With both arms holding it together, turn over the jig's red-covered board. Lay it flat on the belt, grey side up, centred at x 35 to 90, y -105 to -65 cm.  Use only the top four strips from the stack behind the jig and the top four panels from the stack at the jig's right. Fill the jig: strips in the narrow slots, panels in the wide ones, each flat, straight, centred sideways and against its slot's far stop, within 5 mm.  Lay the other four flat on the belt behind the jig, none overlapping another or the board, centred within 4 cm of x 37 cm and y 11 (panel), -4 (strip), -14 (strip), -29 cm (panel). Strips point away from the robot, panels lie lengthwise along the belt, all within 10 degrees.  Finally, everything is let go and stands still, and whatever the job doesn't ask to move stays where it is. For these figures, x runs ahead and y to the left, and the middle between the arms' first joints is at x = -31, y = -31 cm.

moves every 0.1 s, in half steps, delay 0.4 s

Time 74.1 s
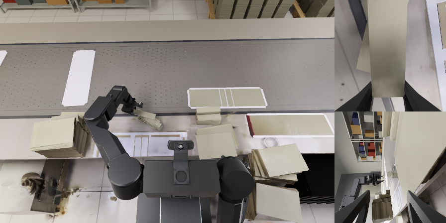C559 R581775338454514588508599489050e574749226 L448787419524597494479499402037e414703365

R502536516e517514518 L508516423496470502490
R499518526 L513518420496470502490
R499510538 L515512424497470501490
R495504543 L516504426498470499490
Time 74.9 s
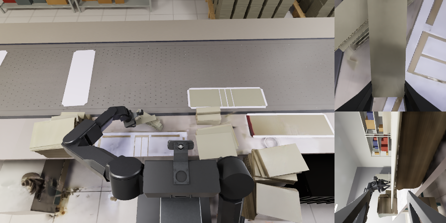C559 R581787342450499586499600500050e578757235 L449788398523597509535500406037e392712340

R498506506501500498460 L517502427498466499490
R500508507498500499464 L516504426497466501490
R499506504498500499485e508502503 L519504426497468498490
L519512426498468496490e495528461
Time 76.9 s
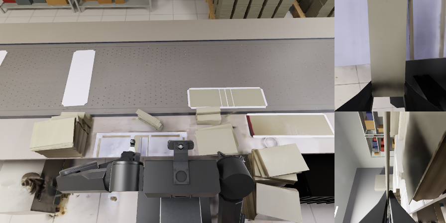C559 R578777349450501586498600498002e579757236 L451802345499597525600502495037e389733307

R499492497 L504524493
R499492497 L511518491
R499492497 L510512492498500499519
R499494497 L510512492498500499519
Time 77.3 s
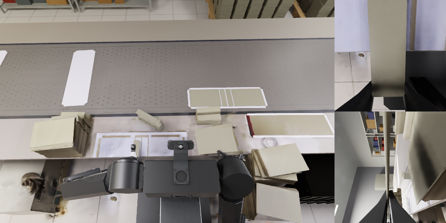C559 R577774349449500586499600500002e579756235 L453807341500596526600500501037e391739301

R500496500 L510510492498500499515
L510510492
L509508494
L505506496
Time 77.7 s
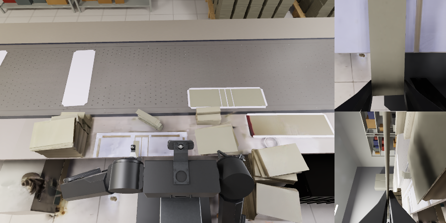C559 R577773349449500586499600500002e579756235 L452809341499596526600501501040e392739301

L502502497
hold
hold
L501494498
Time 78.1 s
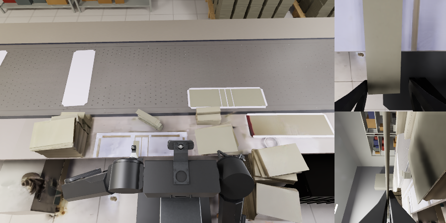C559 R577773349449500586499600500002e579756235 L453810340500597526600500501055e392741301

L501486498
L501466503
L503448507
L500444524
L493448539506502502500
L488464557511500502491
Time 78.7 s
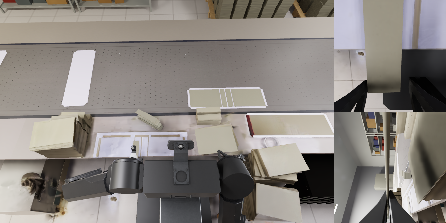C559 R577773349449500586499600500002e579756235 L453810340499597525600501502055e392741301

L490476568514502500491e497492515
L486488575519500501471e501500506
L484496578524496504477
L490500561518496502488
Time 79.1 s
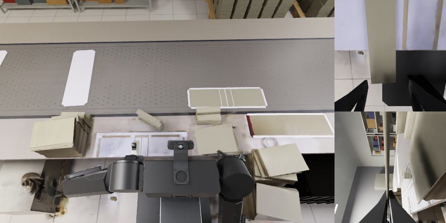C559 R577773349449500586499600500002e579756235 L455802342500597525600500501053e392739304

L497504551514498500489
L493506546513496502488
L492512538509496501493
L499508531507498500500
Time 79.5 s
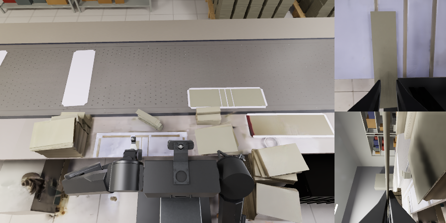C559 R577773349449500586499600500002e579756235 L454800354500594535600500500021e392739306

L494508523
L494508516
L496510514
L496512509
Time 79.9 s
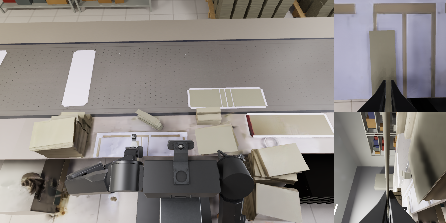C559 R577773349449500586499600500002e579756235 L454803360500591542600500500007e394741306

L497512508
L497510505
L496510502
L497506501
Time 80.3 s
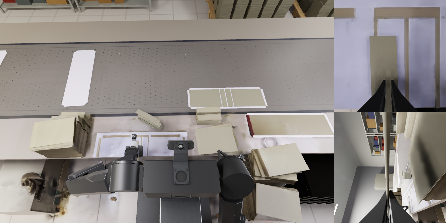C559 R577773349449500586499600500002e579756235 L454804362499590544600501500007e394742306

L496506499
L496506499
L496506499
L496506499
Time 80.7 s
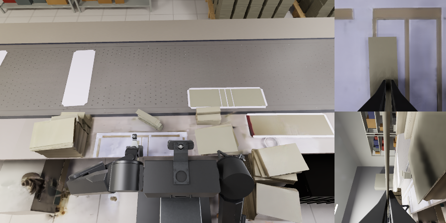C559 R577773349449500586499600500002e579756235 L454806363499590545600501500007e395743306

L496504499
L496504499
L496504499
L497504501
L496504499
L496504499
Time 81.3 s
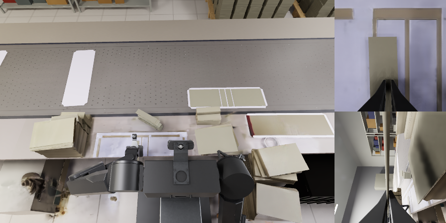C559 R577773349449500586499600500002e579756235 L454806363500590544600500501007e395743306

L496504499
L497504498
R483498503 L498504499
R468498505 L503504499
R440494510500502500499 L510502499
R422494512 L516502501
R416488514501502506499e460506499 L522502500
R421488514e472502498 L527504496
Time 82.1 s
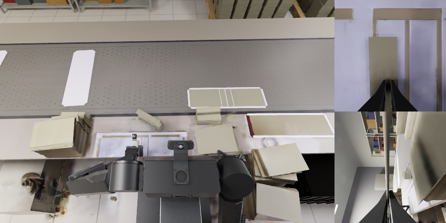C559 R577772349449500586500600500002e579756235 L454806363500590544600500501007e395743306

R417492509502500501499 L531502494
R416494506 L533502493
R443496503501504506499e489498498 L529502493
R445498499e508496496 L523500494
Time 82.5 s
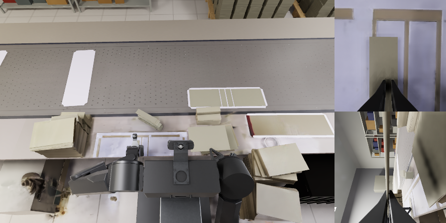C559 R564772352451500587500600500002e573757235 L455806363498590544600501503008e397745307

R431508492 L519498496
R415508494 L522498496
R442504497497502505499e497500498 L521498495
R441510494497504505499e508498498 L517494497
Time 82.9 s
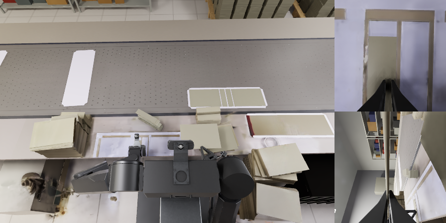C559 R552771354453499588499600501002e568758236 L457806363497589545600501504008e398746308

R431516488 L513488499
R415518486 L509484501
R441518491494502506499e498504503 L509484501
R439520490494502506499e507506507 L505478503
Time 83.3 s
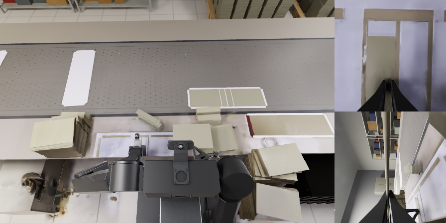C559 R541770354454499589499600501002e566758235 L458806363497590544600501504008e399747309

R427524487496494499499 L500470507
R413526490 L498462511506504499500
R438518495e494512516 L493466514507504500500
R436516495497502505499e505514521 L491472503
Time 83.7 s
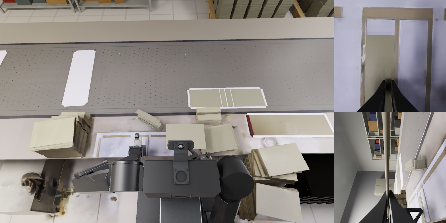C559 R530770354455498589499600502002e566759236 L458806363498590543600501503008e399746309

R457516493e524516521 L492476502e489488498
R469516496e524514521 L494480501e491490499
R489512498e534512521 L492482504e491490499
R462514496 L491480496
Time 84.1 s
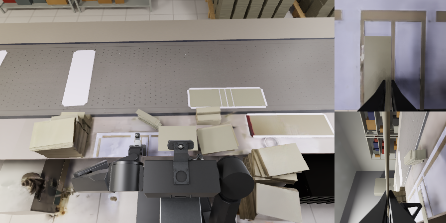C559 R518772352456499590499600500002e566760237 L459804363499591542600500502008e398746309

R461512498e506514523 L491480496e489488495
R469512499e517516526 L490480501e489488498
R484506502e530514527 L492484504e493490500
R463514497 L489480498
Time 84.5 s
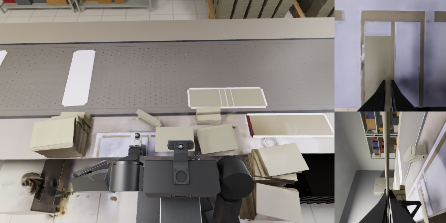C559 R514773351455499589499600500002e571762241 L459803362500591542600500502008e398745309

R459510497 L489480498
R468510498e501512520 L491480499e489488498
R486506503e520514528 L492482504e492490502
R468522498501498498499 L490482476
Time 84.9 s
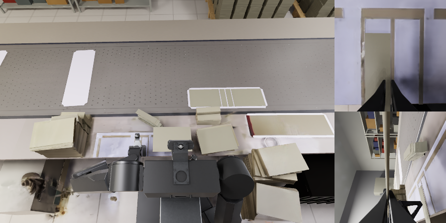C559 R511774351455499590499600500002e574764244 L459803361500591542600499501008e397745309

R475526495e509512526 L491484474e488488482
R476528493495498497499e515512527 L493486478e489488488
R466526497 L493484474
R475522498e504512527 L495482479e488488485
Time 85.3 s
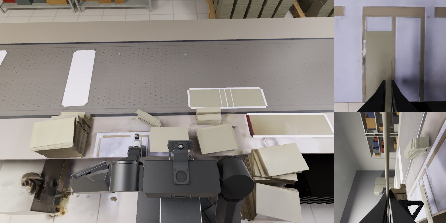C559 R507774351456498590498600501002e576766248 L458802360500590543600500502008e397745308

R479524495e510512528 L496488478e489488491
R470528494498500499499 L493486471
R473554494 L490484447504502501507
R473582489494500498499 L491490420500504500507
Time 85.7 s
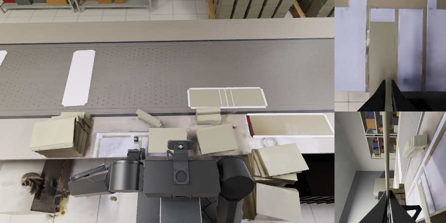C559 R503777351456499590499600500002e578768252 L458802355499590544600500502008e396745304

R475592490492500497499 L493492413497504501505
R477562494494500498499 L496486452
R489554498 L497490469
R498548499497500501499 L496494478
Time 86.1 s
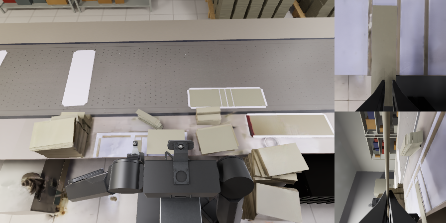C559 R501781350457498590498600501002e579769255 L457802350499589545600500503010e395744300

R502558501494500498499 L492498468
R501554498495500497499 L492498473e494490469
R502538501 L492492490e493490478
R501534503 L491490503
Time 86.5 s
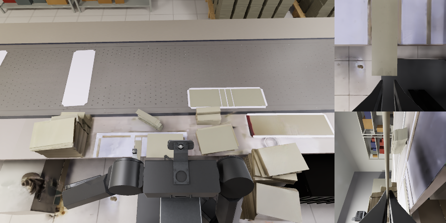C559 R500792348457500590499600499002e578770258 L457803338499590543600500502014e394743293

R502528504 L495488511
R502530504e502506518 L495490511
R502528504e502506518 L496492507
R499526502 L496492507
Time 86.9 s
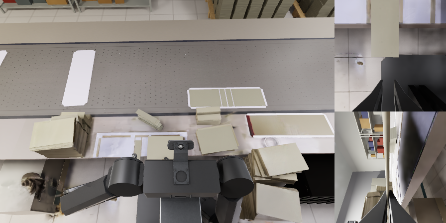C559 R500800347457502590499600498002e578771260 L456805331500591542600500502014e394743287

R498524496 L496490507
R496524495 L496490509
R495524497 L496490509
R494520498 L496490509
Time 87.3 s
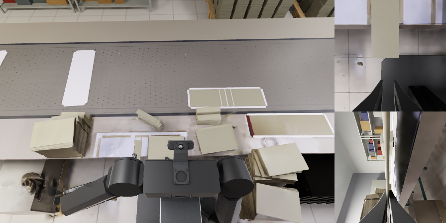C559 R502802349458501591499600498002e578772262 L456806331499591542600500501014e394743287

R494516498 L497490508
R494510498 L498492506
R494508498 L497492505
R494508498 L498494503
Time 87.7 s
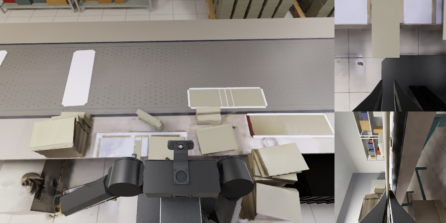C559 R502804348458502591499600498002e578772263 L456806331499591542600500501014e394743287

R497506498 L498496503
R497504498
R497504498
R497504498
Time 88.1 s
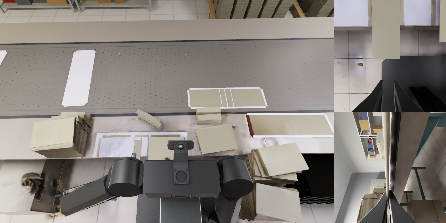C559 R502806348458502591500600498002e578773264 L456805332499590543600500501014e393742287

R499504497
R499504497
R499502497
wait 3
L500510500
L500518500
L498532499
L498544492
L500534500
L506522509496496499500
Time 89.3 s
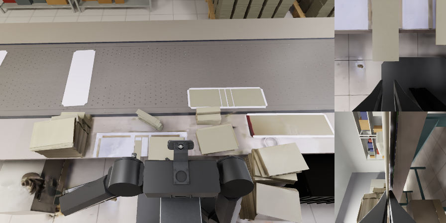C559 R502806348458502591500600498002e578773264 L456804333500589545600500500014e393742287

L510510524
L510506538
L511506541
L509508537
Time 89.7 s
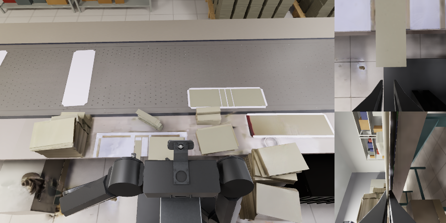C559 R502806348458502591500600498002e578773264 L454809334498589545600502500014e393742287

L510508531
L508506527
L512508522
L511508519
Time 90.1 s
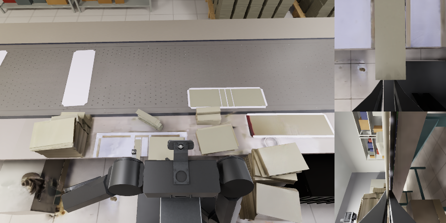C559 R502806348458502591500600497002e578773264 L454809340498589545600502501014e394743291

L511508509
L511504505
L511498495
L511494483
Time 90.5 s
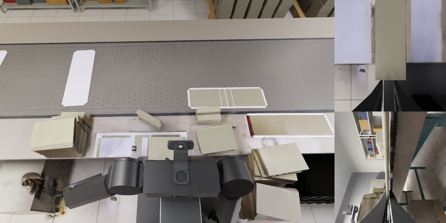C559 R502806348458502591500600497002e578773264 L454809345498590544600502501014e394744294

L512472489
L513452499
L512450529498502496524
L507456558502502497524e498494535
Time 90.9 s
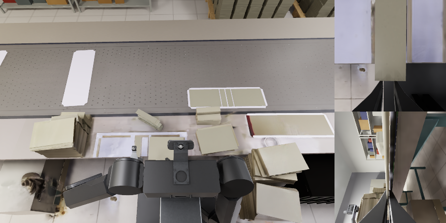C559 R502806348458502591500600497002e578773264 L454809345498590543600502501014e394744294

L503468560504502498514e502498530
L502482537
L506488531500500500519
L505490528498498499519
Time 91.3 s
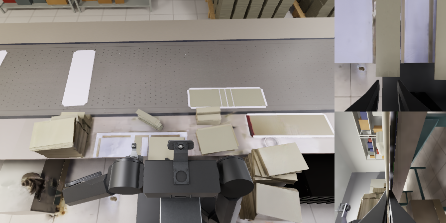C559 R502806348458502591500600497002e578773264 L455801347499590543600501502030e393742297

L506490531501500498511
L505496521
L503500517
L503500517
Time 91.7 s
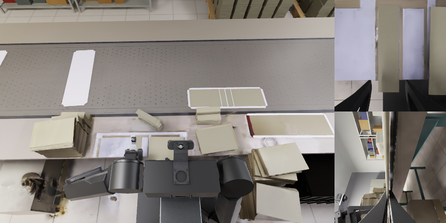C559 R502806348458502591500600497002e578773264 L455796355499590544600501501050e393741301

L504502515
L504500515
L504500515
L506504509
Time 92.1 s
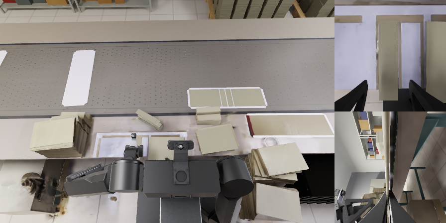C559 R502806348458502591500600497002e578773264 L455794359499589545600501500056e393741305

L506506506
L506508502
L506508502
L506508502
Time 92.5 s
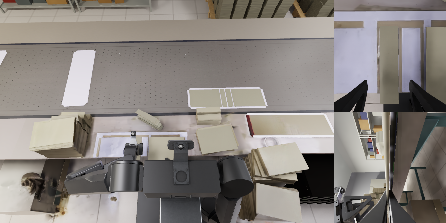C559 R502806348458502591500600497002e578773264 L454792361499589545600501501056e393740306

L507508500
L506504502
L507504500
L503502499
hold
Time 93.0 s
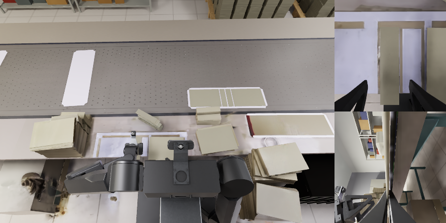C559 R502806348458502591500600497002e578773264 L454793362499590545600501501056e393740307

hold
hold
L502508501500500500491
L501514506500500500491
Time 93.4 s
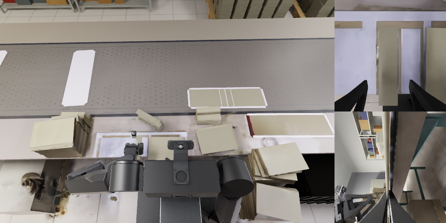C559 R502806348458502591500600497002e578773264 L455793362499590544600500501056e394741307

L500526507500500500475
L496534509500500500481
L493540507497498501472
L492546502496498502484
L495548497496498502492
L494550491
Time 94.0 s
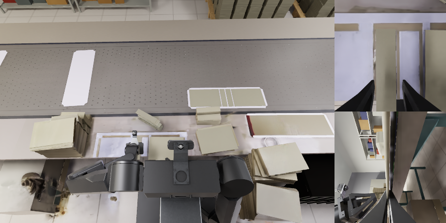C559 R502806348458502591500600497002e578773264 L456796364500589545600499500031e395742307

L495540489
L492530490
L497514491
L499510487
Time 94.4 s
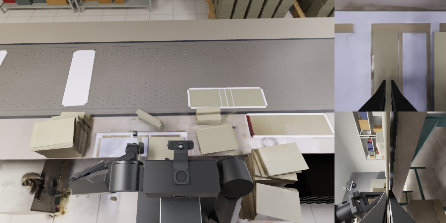C559 R502806348458502591500600497002e578773264 L455803366500589545600500501007e396744306

L498510477
L500508468
L500504464
L502502465
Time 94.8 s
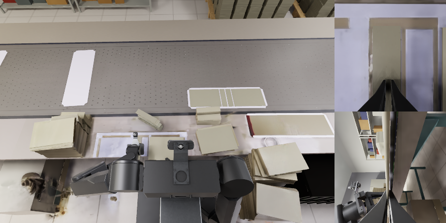C559 R502806348458502591500600497002e578773264 L455806366500589545600500501007e397746305

L499496473
L497490479
L497476483
L493466486
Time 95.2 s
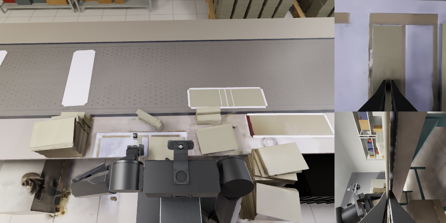C559 R502806348458502591500600497002e578773264 L455806364500589545600499502007e397746304

L491468460
L491476438503504502500
L495494415499504502508e485488444
L497506411495504504508e490492443
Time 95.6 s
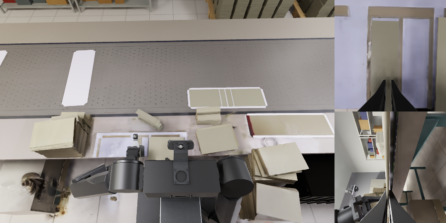C559 R502806348458502591500600497002e578773264 L456804361500590543600499503007e397746303

L498506431496502502505
L498500453
L497498462
L493504464
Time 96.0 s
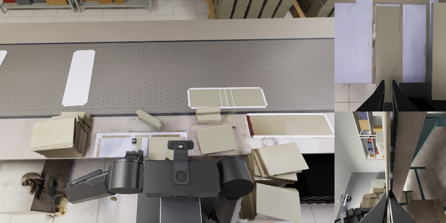C559 R502806348458502591500600497002e578773264 L455801351499590544600500502012e395744297

L493506471
L490508472
L491508474
L491510474
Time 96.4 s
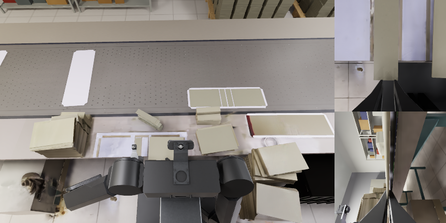C559 R502806348458502591500600497002e578773264 L456802344500590544600499502014e395744291

L491510474
L491510474
L490508479
L490506486
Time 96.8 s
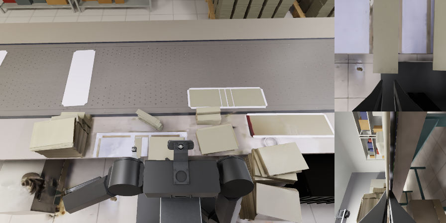C559 R502806348458502591500600497002e578773264 L456803341500589545600499502014e395744289

L491504489
L491504489
L491504489
L491504489
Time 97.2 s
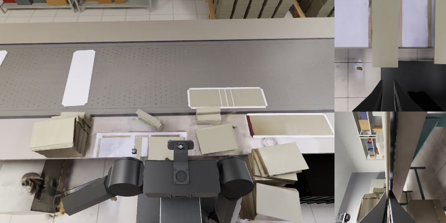C559 R502806348458502591500600497002e578773264 L456804339500589545600499502014e395744287

L491504492
L494502494
L498502496
L501500496
L499500497
hold
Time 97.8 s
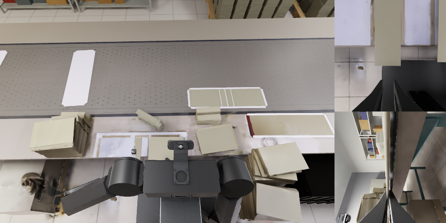C559 R502806348458502591500600497002e578773264 L455804338499590544600500502014e394743287

hold
hold
hold
R500502500498498499499 L502510501
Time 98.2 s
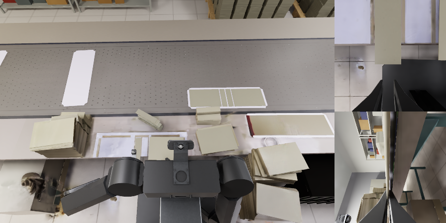C559 R502806348458502591500600497002e578773264 L455804338499590544600500501014e394743287

R499502497 L502518501
R499500494498494499499 L500530500
R499498494499492497499 L501536503
R496500495499494497499 L503522517
R493502496 L507510526
R488502497 L509498537
R485500497 L508494549505498496500
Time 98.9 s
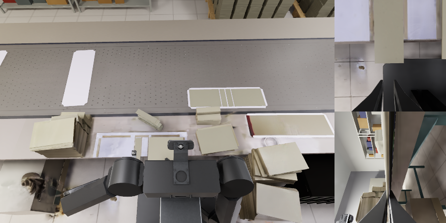C559 R501807348456503590501600497002e578773264 L454808337499590544600501500014e394743287

R488500497 L509494544505498496500
R488500497 L508496539
R491500499498498499499 L509496530
R494498501497500501499 L512496522
